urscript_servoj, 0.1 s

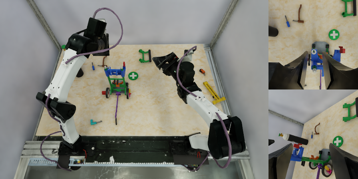R joints 16 72 44 23 -9 54, 396 -147 265, 91 41 -9, 16 -55 -82, 76. L joints -28 107 130 -68 -18 -20, 419 134 324, 73 -3 -68, -3 -100 2, 31. Camera -158 -46 946, 49 4 -87, 1 -100 -4
servoj([0.2793, 1.2630, 0.7707, 0.4043, -0.1585, 0.9410]) # right
rq_move(36) # right
servoj([-0.4918, 1.8646, 2.2633, -1.1923, -0.3179, -0.3466]) # left
rq_move(167) # left

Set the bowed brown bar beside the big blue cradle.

servoj([-0.4019, 1.9328, 2.2760, -1.1322, -0.2134, -0.2299]) # left
rq_move(168) # left
